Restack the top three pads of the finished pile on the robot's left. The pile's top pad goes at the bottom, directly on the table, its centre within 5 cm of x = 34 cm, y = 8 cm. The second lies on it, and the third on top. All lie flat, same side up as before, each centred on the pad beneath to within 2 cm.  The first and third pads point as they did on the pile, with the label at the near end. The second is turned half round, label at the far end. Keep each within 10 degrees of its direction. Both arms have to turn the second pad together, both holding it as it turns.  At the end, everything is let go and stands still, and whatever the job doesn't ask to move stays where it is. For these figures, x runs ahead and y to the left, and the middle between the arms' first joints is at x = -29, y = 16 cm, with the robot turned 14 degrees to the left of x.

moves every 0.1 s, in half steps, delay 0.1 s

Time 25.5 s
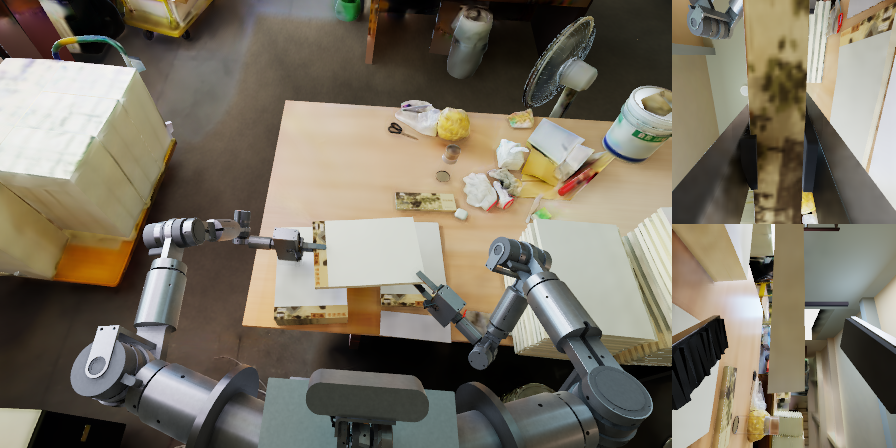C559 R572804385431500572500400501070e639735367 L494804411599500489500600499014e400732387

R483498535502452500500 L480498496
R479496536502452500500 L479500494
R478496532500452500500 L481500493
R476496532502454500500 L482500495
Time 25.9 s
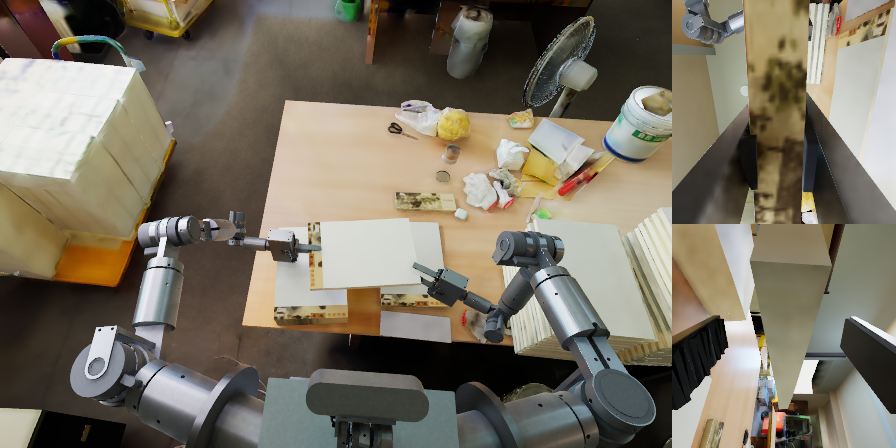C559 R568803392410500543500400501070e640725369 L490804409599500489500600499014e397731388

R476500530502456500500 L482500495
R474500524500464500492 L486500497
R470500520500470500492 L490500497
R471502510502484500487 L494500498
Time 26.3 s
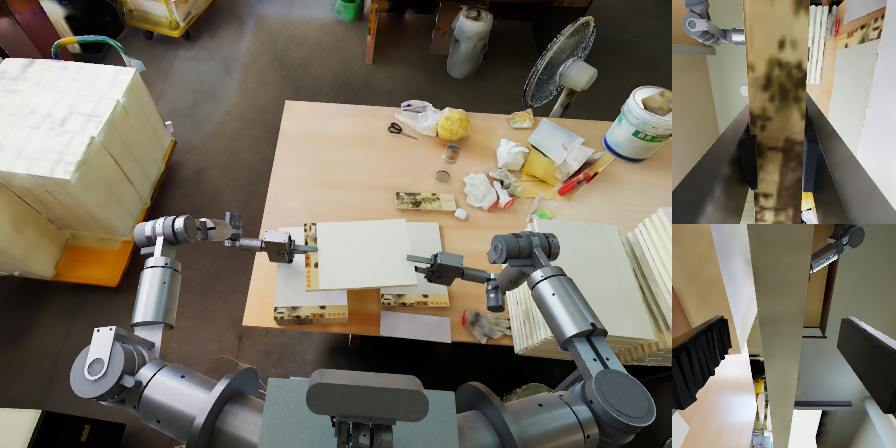C559 R562803399401500516500400501064e637724370 L487804408599500489500600499014e396731388

R472502500502496500489 L496500498
R484500497500500500460
R494500496500500500460
R498500498500498502469
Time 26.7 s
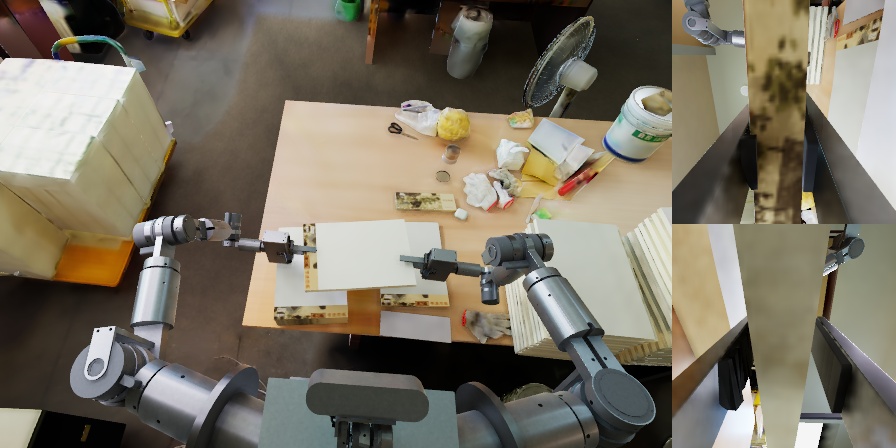C559 R559803399401501515499400500020e634725370 L486804408599500489500600499014e395730388

R498500498500498502481
R500500496500500500487
R500500496500500500488
R500500500500500500488
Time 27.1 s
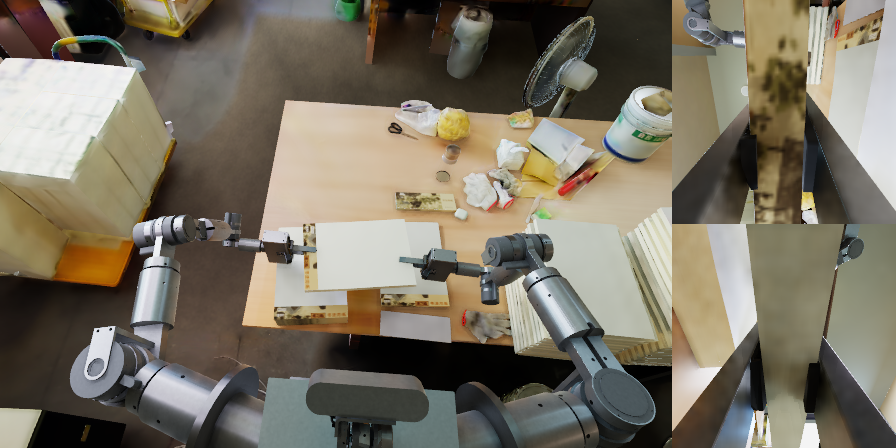C559 R559803399401500515500400500014e634725370 L486803408599500489500600499014e395730388

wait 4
L500500500500500500523
L500500500500500500523
L500500500502500500511
hold
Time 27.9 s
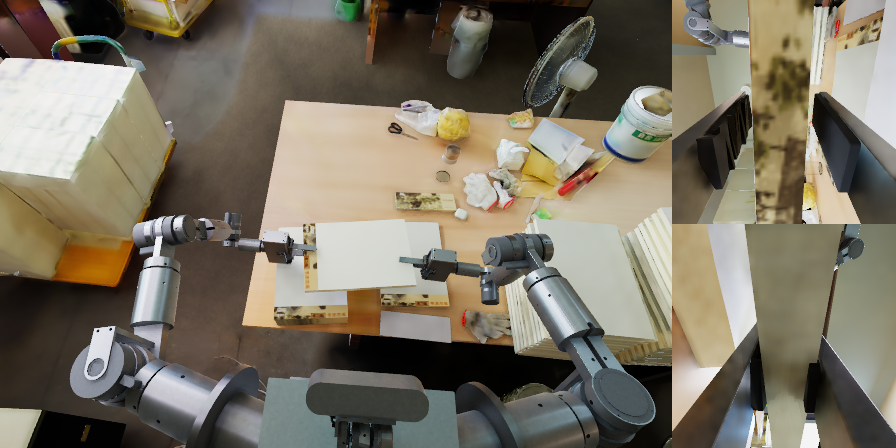C559 R559804399401500515500400500014e634725370 L486803408599500489500600499036e395730388

hold
hold
L486500495500494500522
L473500490500490500522
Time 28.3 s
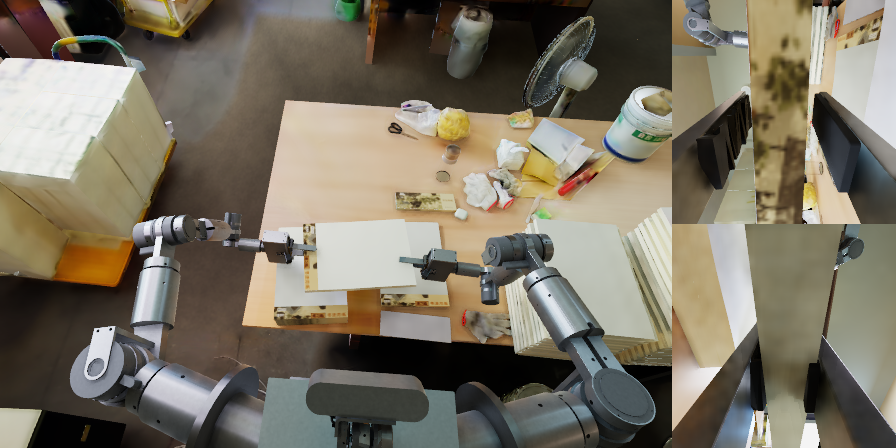C559 R559804399401500515500400500014e635725370 L485804408600500491500600500052e393729388

R502500502 L480498475500478500510
R502500504 L489500461500468500500
R504500504 L500496444498460500505
R506500506 L507498435498452500500
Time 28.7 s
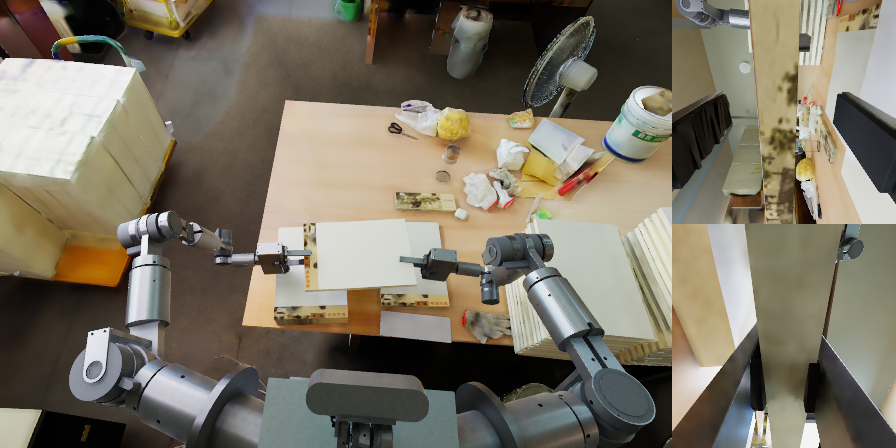C559 R560803399401500515500400500014e635725370 L483804400599500514500600501064e384729388

R507500508 L509498431498450500500
R507500508 L507500429498452500500
R506500506 L513502433498452498506
R506500506 L519506438496450498506
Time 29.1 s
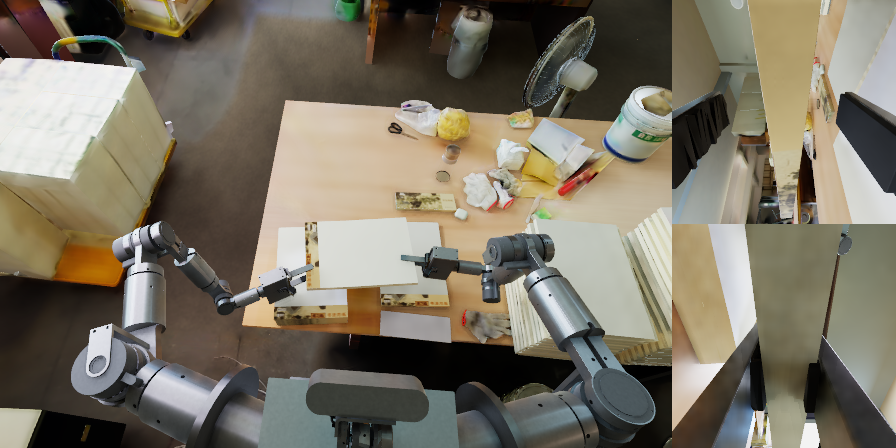C559 R561803401401500515500400500014e636726370 L485802387586499550500600501069e382743384

R509500507 L538508453496452500500
R509500507 L555506466498452500500
R507500508 L577504482498452500500e623602436
R507500508 L592504495498452500500e633584425
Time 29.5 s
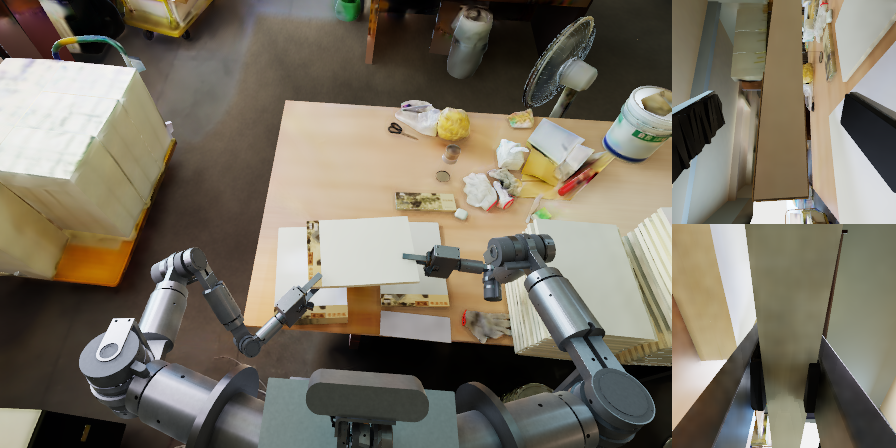C559 R562803402401500515500400500014e636726370 L495803381561500579499600501071e403764373

R509500507 L594500503498452498500
R509502507 L597500504498452498500
R506502506 L593500507500454498500
R506500506 L589498507500454498500
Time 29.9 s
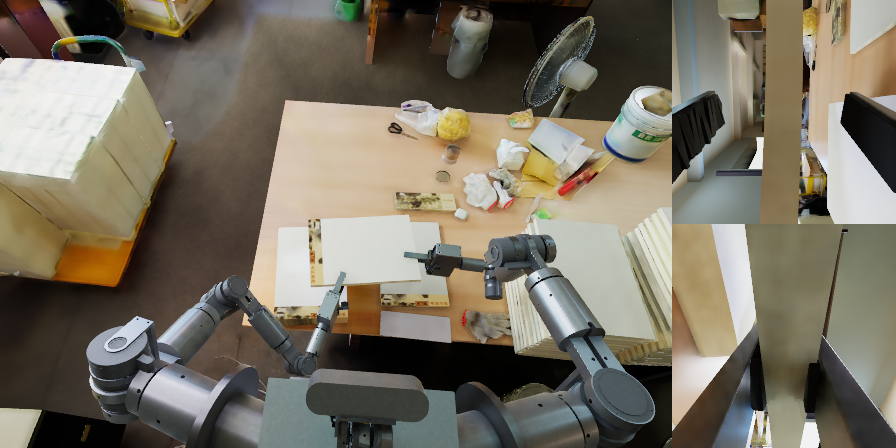C559 R564804404401500515500400500014e637727370 L515804384528500596500600500071e431775355

R504500506 L575498512500462500491
R504500504 L563498515500470500491
L534498519500484500486
L512498519500496498489
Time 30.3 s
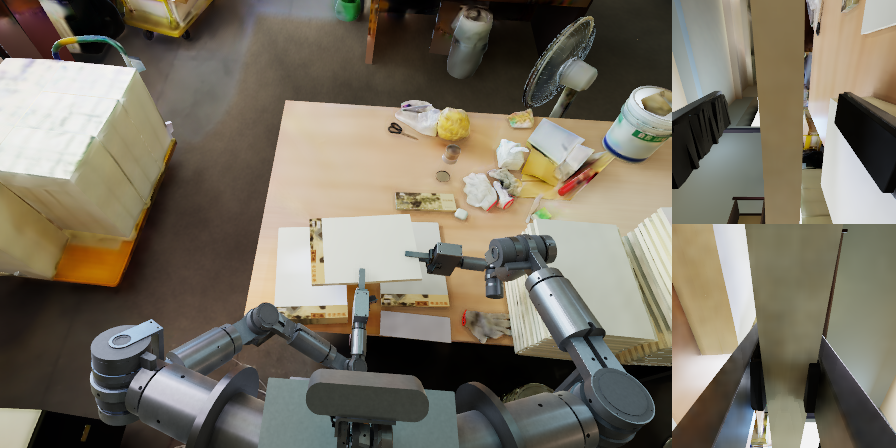C559 R565804404401501515500400500014e638727370 L527804388506500600500600500056e451776339

L501500514500500500460
L500498504500500500460
L500500500500500500469
L500500500500500500481
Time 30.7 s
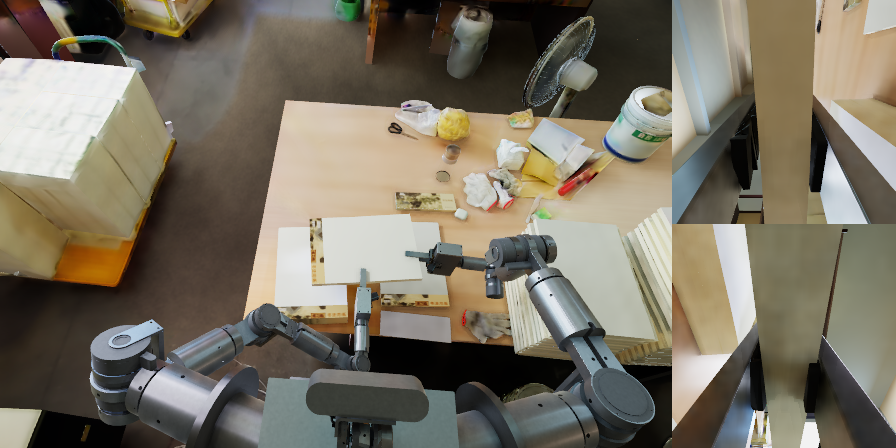C559 R565803404401500515500400500014e638727370 L527803389506500600500600500014e452775339

L500500500500500500487
L500500500500500500487
L500500500500500500487
R502500496500504500490 L498500500500504500506
R501500492500508500490 L498500500500508500500
R500498480502516500490 L494500502500516500500
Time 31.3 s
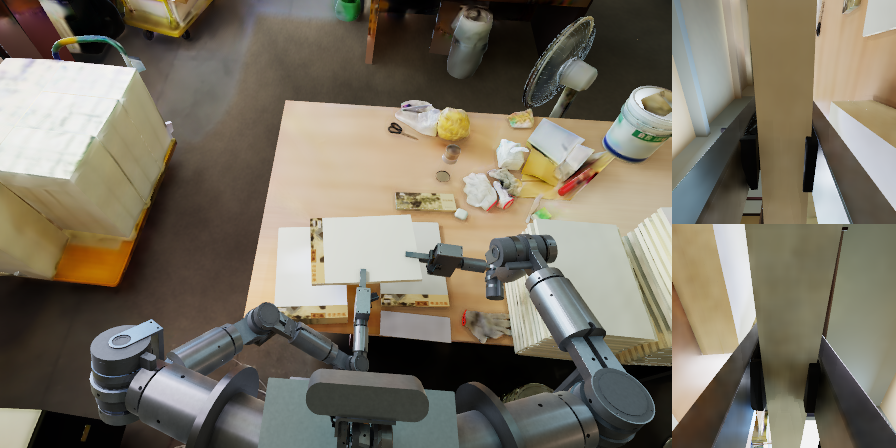C559 R565804403402500517500400501014e638726370 L527804389509500600500600500014e449775342

R501498468502526500490 L490500503500526500500
R497498460500532500490 L486500505500532500500
R495500456500534500490 L485498507500536500500
R492500454500536500490 L483498509500538500500
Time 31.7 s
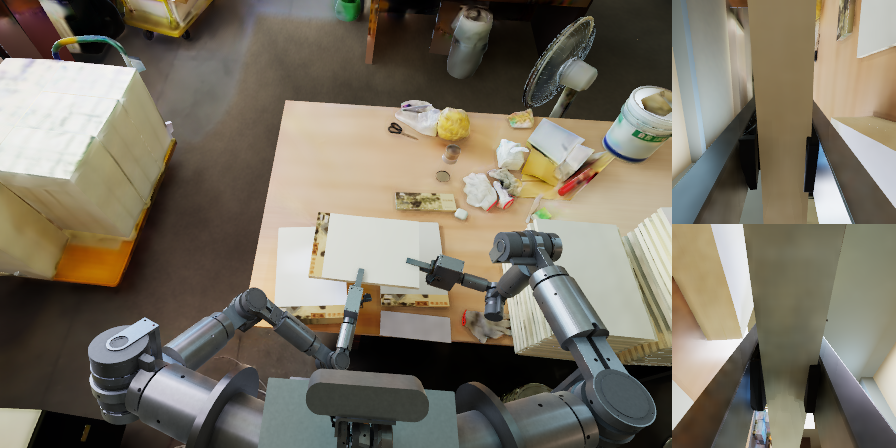C559 R565804396408500540500400500014e639724370 L525804390532500595500600500014e437773354

R488498455500536500490 L483498511500536500500
R485498457500536500490 L485498515500536500500
R483500457500536500490 L485500517500536500500
R477500460500534500490 L485500517500536500500
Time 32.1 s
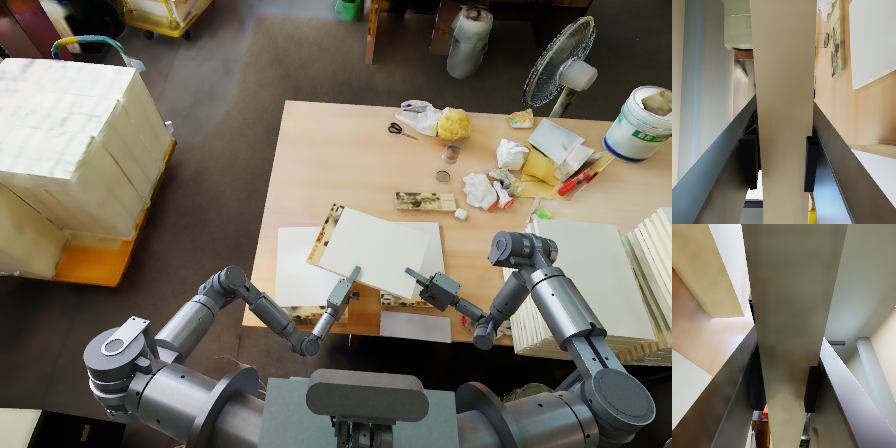C559 R563803387423500564499400500014e636731368 L523804392557500582500600500014e420766368

R475500462500534500490 L487498517500536500500
R473500464500536502490 L488498521500536500500
R469502466498536502490e432566475 L490498523500536500500
R467502468498534500490e424560472 L492498523500536500500
